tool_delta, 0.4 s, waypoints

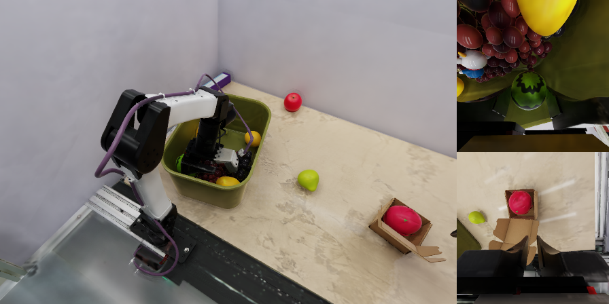R 531 548 200, 16 88 44, 65 24 -72, 21. L -119 638 458, -22 96 -16, -18 -20 -96, 69. Camera 741, 1 78 63, 100 -1 0

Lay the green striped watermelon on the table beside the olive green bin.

R500500500500500500499 L580477340535525510490
